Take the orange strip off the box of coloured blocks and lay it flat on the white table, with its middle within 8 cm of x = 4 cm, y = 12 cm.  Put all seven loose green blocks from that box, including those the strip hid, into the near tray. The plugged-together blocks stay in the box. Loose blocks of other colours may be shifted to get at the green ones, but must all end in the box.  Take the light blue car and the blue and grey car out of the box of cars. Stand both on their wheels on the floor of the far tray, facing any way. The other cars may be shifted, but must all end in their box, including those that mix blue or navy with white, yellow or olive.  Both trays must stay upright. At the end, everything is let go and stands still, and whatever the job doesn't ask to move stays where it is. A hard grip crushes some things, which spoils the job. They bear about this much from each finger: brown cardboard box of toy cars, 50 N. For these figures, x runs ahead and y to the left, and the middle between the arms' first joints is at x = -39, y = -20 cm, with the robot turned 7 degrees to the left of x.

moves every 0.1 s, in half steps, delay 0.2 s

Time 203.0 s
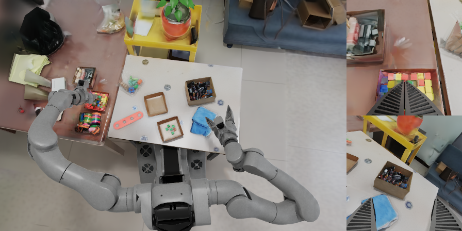C572 R555773343492560580584461537119e620741233 L374820387507591541599500483000e384686290

L503500490
L503500490
L503500490
L501498490
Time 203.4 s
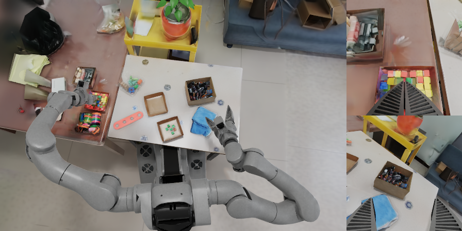C572 R555773343492560580584461537119e620741233 L374819385507591541599500483000e383685288

L501498488
L501498490
L501498490
L501500490e487504485
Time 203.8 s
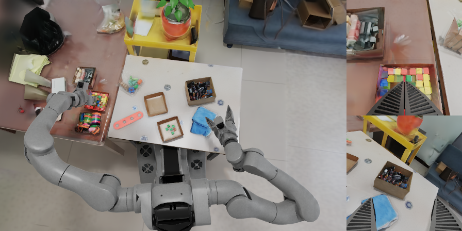C572 R555773343492560580584461537119e620741233 L374819384507591541599500483000e382684287

L501500490e487504483
L501506482
L503504486
L502500494
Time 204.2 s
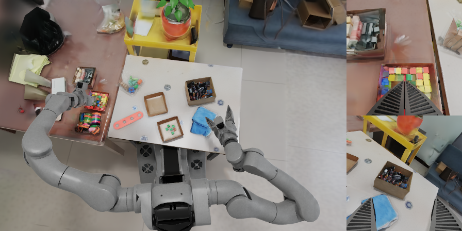C572 R555773343492560580584461537119e620741233 L374818382507591541599500483000e380685285

hold
L502502496
L502502496
hold
hold
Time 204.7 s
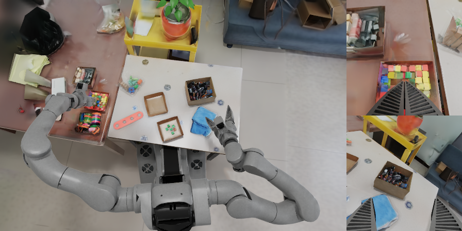C572 R555773343492560580584461537119e620741233 L374818382507591540599500483000e380685284

hold
L505504508500504500519
L509506515500506500519
L507506517502506500514
L507506515
L507506515500504500500
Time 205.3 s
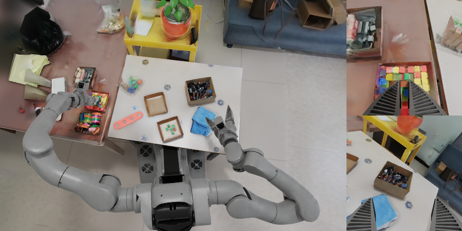C572 R555773343492560580584461537119e620741233 L375819383508591540598500480017e381685286

L509506515500506498500
L507506513
L505506512
L505504512
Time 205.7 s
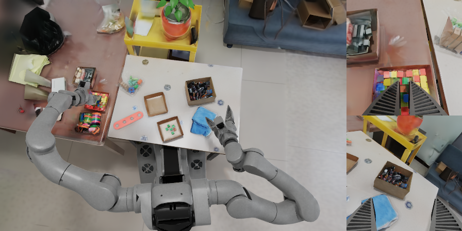C572 R555773343492560580584461537119e620741233 L376820386510591540597500477017e383686289

L507504511
L509504511
L509502511
L509502509
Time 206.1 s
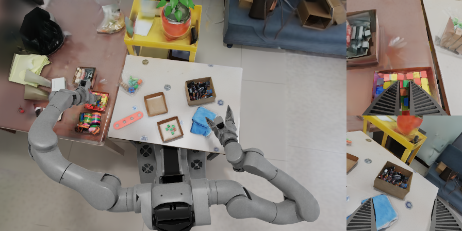C572 R555773343492560580584461537119e620741233 L376821387509591540597500476017e384687291

L508502507
L506504504
L506506504
L506506504
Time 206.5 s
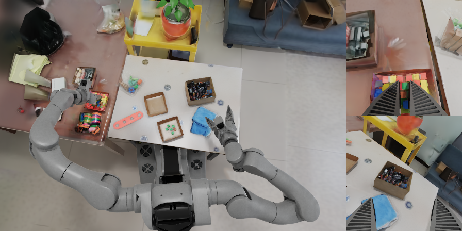C572 R555773343492560580584461537119e620741233 L377821388509591540597500476017e384687292

L504506504
L504506504
L506504504
L508506505
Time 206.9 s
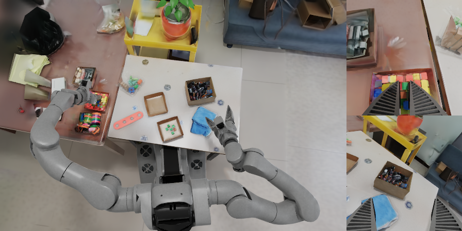C572 R555773343492560580584461537119e620741233 L377823388509591540597500476017e384688292

L506508502
L504508500
L504508498
L504508498
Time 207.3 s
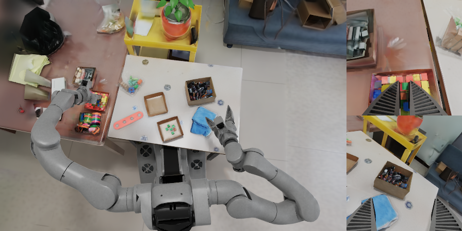C572 R555773343492560580584461537119e620741233 L377823389510591540597500476017e385688292

L504506498
L504506498
L504506496
L504506496
L504506496
L504506496
L504506496
L504506496
L504506496
L504506496
L504506496
L504502496
L504498496
L504494496
L504492498
L506494502
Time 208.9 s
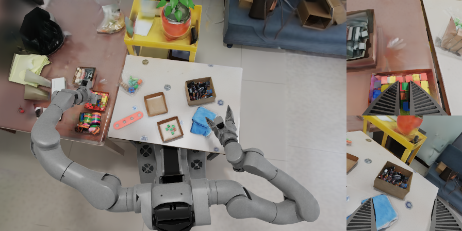C572 R555773343492560580584461537119e620741233 L377823388510591540597500476017e385688292

L506498502
L506502502
L506504502
L504506502
L504508502
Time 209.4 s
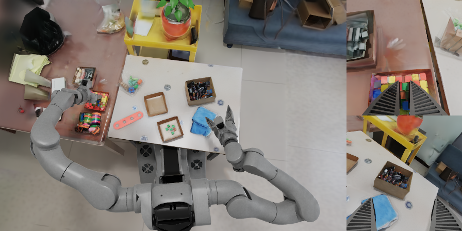C572 R555773343492560580584461537119e620741233 L377822388510591540597500476017e385688292

L504508504
L504508504
L504504504
L504500504
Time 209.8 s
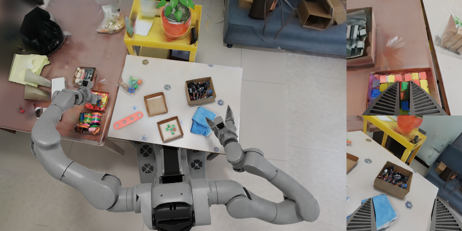C572 R555773343492560580584461537119e620741233 L377824388510591540597500476017e385689293

L504500504
L504500504
hold
hold
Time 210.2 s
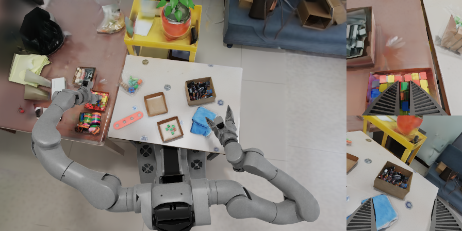C572 R555773343492560580584461537119e620741233 L378824389510591540597500477017e385689293

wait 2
L500500500500500500495
L500500500500500500495
L500500500500500500494
hold
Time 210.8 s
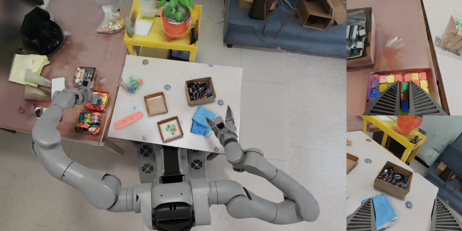C572 R555773343492560580584461537119e620741233 L378824389510591540597500477014e385689293

hold
hold
L500490500500500500507
L500480500
L500474498
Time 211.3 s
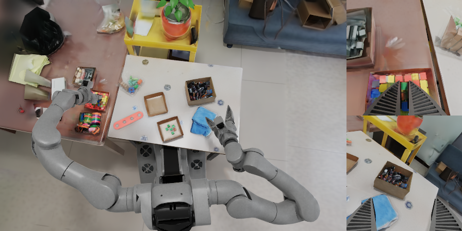C572 R555773343492560580584461537119e620741233 L378824389510591540597500477013e385689293

L498474496
L498474498
L498474498
L498474496
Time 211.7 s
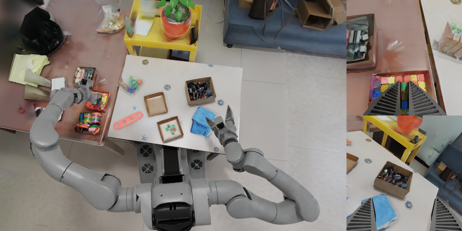C572 R555773343492560580584461537119e620741233 L378819389510591541597499477013e384686291

L498474496
L498484498
L496494498
L496498496
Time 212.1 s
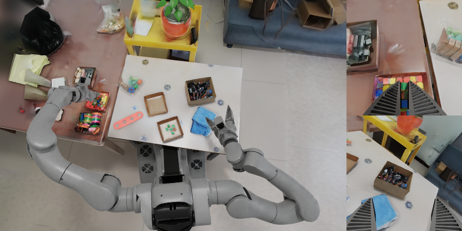C572 R555773343492560580584461537119e620741233 L378814389510591541597499477013e384684290

L496498496
L496500496
L496502496
hold
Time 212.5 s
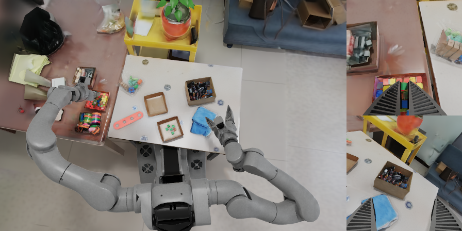C572 R555773343492560580584461537119e620741233 L378814389510591541597499477013e384683290

hold
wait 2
L512500501500502500500e502498502
L548504504500510502500e508496507
L596506507500518502500e513492511
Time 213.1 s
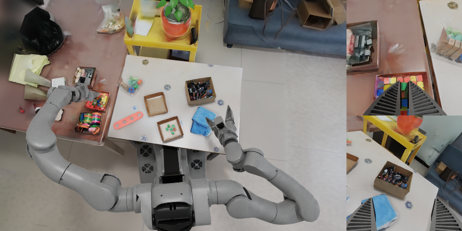C572 R555773343492560580584461537119e620741233 L379814388510591540597499476013e385683290

L644506505502528500500e519488517
L681514490502534500500e525486520
L711512472502538500500e530482524
L729508447502542500500e534480525
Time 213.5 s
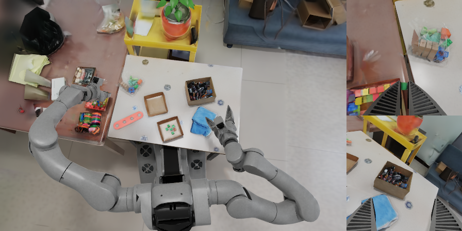C572 R555773343492560580584461537119e620741233 L404817388516591538591501459013e388681293

L733506420500544500500e536480525
L727504393500544498500e538480525
L709504368498544498500e538482523
L686500352498542498500e538482521
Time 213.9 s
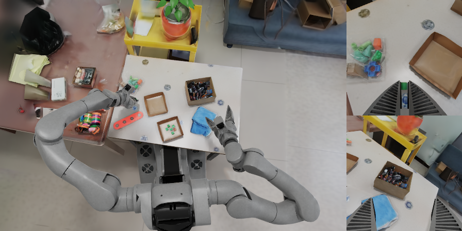C572 R555773343492560580584461537119e620741233 L449818372526591532575502434013e394677297

L656498348498538498500e537484519
L626494353498534498500e533486517
L594492373498526498500e527488512
L564492401496518498500e521492510
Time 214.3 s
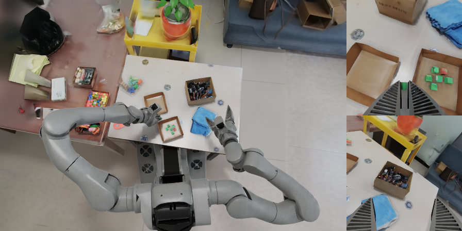C572 R555773343492560580584461537119e620741233 L481818342534591523553501415013e401674301

L537494439498512498500e514494505
L516496477e506498502
L506498498
L504498504
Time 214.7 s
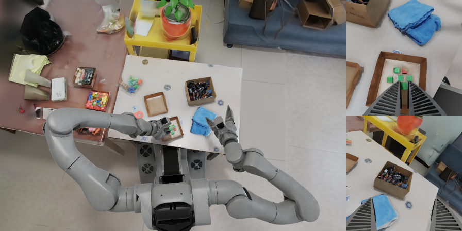C572 R555773343492560580584461537119e620741233 L489817328537591518545499411013e404673302

L502498504
L502498504
L504498504
L502498504
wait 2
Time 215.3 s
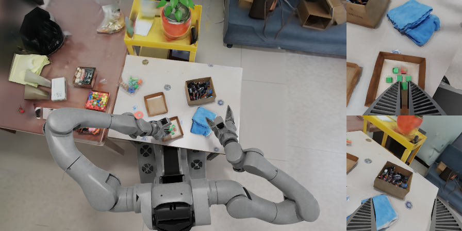C572 R555773343492560580584461537119e620741233 L490817328537591518545500411013e404674303

hold
L500524504e507518513
L500568506e515552533
L498584498e517564537
L499552490e510538521
L499518492
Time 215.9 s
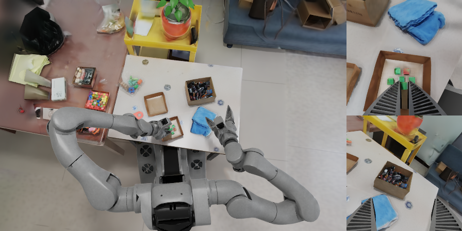C572 R555773343492560580584461537119e620741233 L490826330537591519545501411013e406678305

L498506498
L498504498
L498504498
L498504498
L498504498
hold
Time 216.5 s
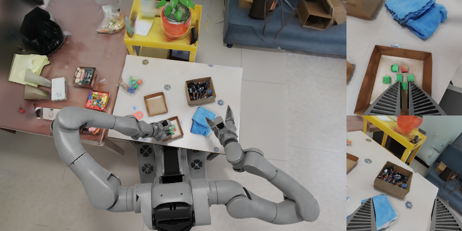C572 R555773343492560580584461537119e620741233 L490828329537591519545500411013e407681307

hold
hold
L500500500500500500514
L500500500500500500509
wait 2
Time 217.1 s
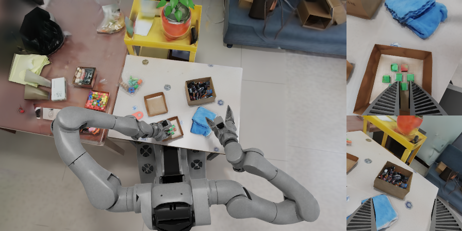C572 R555773343492560580584461537119e620741233 L490829329537591519545500411022e407681307

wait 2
L500488500
L500476500
L500468498
L500466496
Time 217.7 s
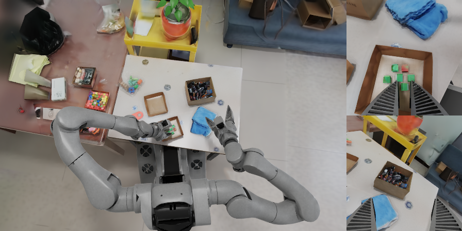C572 R555773343492560580584461537119e620741233 L490827329537591519545500411022e406680307

L500478496
L500478496
L500472494
L502478496
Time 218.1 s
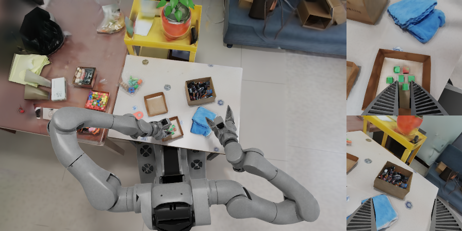C572 R555773343492560580584461537119e620741233 L489822329537591519545500411022e405676305

L502490496
L500496494
L500498494
L500498494
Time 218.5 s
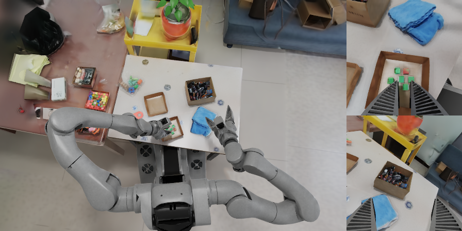C572 R555773343492560580584461537119e620741233 L489820330537591519545500411022e405675304

L502498496
hold
hold
hold
L487496513500498502500e496496496
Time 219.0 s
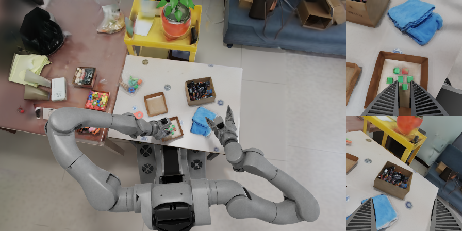C572 R555773343492560580584461537119e620741233 L490820329537591519545500411022e404674302

L448488556504494504500e479488480
L391476612507488509500e455482460
L328460649511482515500e437478439
L273444655509472517500e426480422
L233430634505462516500e421486408
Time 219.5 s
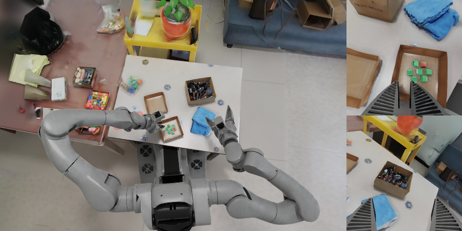C572 R555773343492560580584461537119e620741233 L470816345530593523550505414022e397672295

L214426592499456514500e421498402
L220432543493450508500e429510402
L252446497488448499500e439520409
L302460471488452493500e452524422
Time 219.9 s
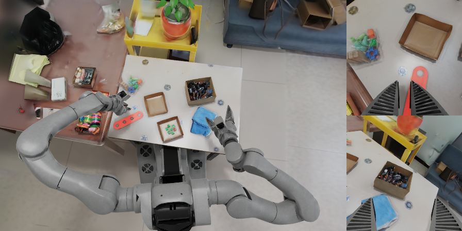C572 R555773343492560580584461537119e620741233 L415804362514596526572508431022e383671279

L359476461490462493500e466524441
L418486474494476496500e481516464
L465496489498490498500e491508485
L484500499
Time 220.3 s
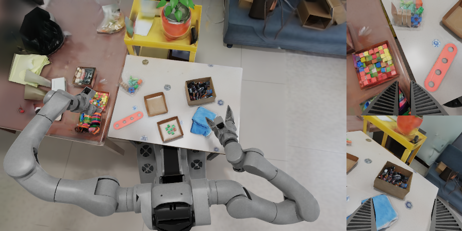C572 R555773343492560580584461537119e620741233 L386798356512597521588499452022e375674267

L490500501
L490500503
L490502503
L492502501
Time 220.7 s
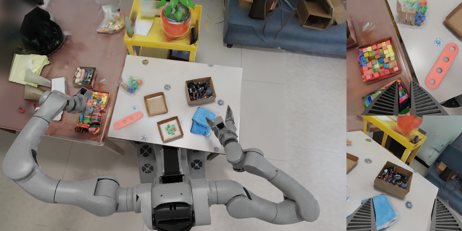C572 R555773343492560580584461537119e620741233 L385798355513597521588499453022e374675265

L496502502
L496502500
hold
hold
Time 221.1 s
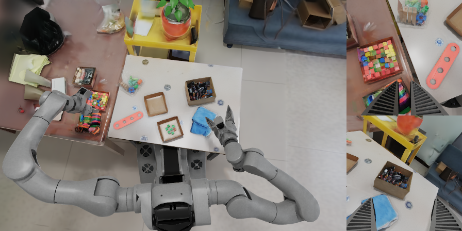C572 R555773343492560580584461537119e620741233 L384798355512597521588499453022e374675265

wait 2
R500500502e500502502
R497502508500500504500e498506504
R493504517500498506500e495512508
R492504529499498510500e495518516
R489506537499498512500e492524521
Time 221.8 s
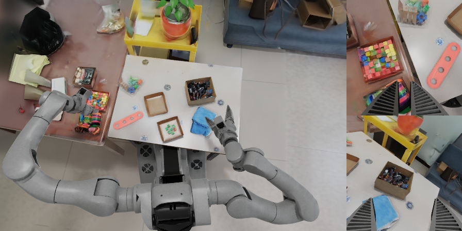C572 R554773344490560579585464538119e619743234 L384798355512597521588500453022e374675265

R486506547497498514500e490528529
R482504553497496518500e487532535
R479502563499494518500e485536537
R477506564496494520500e483536543
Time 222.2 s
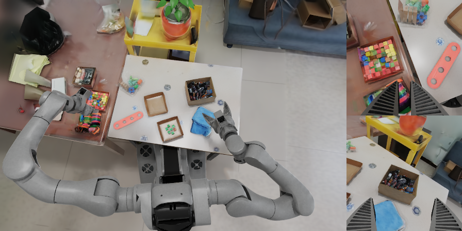C572 R550776352482561577587474541119e617748239 L384798355512597521588500453022e374675265

R473506568496492520500e480536551
R467506570496490520500e478534556
R461508569494488520500e477530564
R456510571492486519500e476526570
